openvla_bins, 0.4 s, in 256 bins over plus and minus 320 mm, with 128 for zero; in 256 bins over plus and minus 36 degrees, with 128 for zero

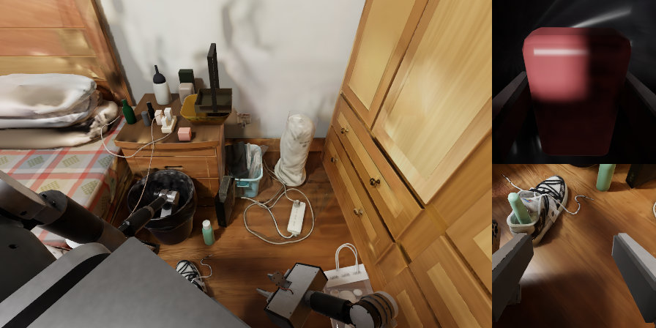R 58 345 673, -55 20 81, 64 -51 57, 44. L -360 280 1211, 0 52 85, 1 -85 52, 44. Base. Head 34 43. Camera 1086, 0 -73 -68

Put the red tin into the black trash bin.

128 128 128 128 128 128 136 128 129 131 128 128 128 192 128 128 128 128 128
